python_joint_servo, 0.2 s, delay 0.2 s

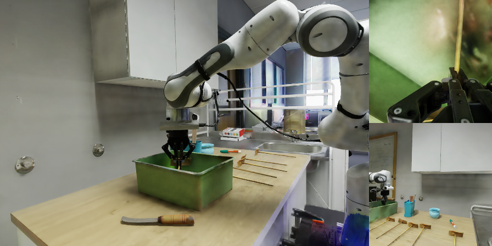R joints -102 -27 111 -113 30 120 50, 567 155 77, -1 3 -100, 83 56 1, 6. Camera 75 786 292, 59 -81 -6, -81 -59 -4
arm.servo_j([-1.786, -0.464, 1.936, -1.980, 0.524, 2.086, 0.881])
arm.gripper.move(0.006)

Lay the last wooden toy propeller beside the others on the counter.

arm.servo_j([-1.654, -0.416, 1.768, -1.882, 0.431, 1.930, 0.958])
arm.gripper.move(0.000)
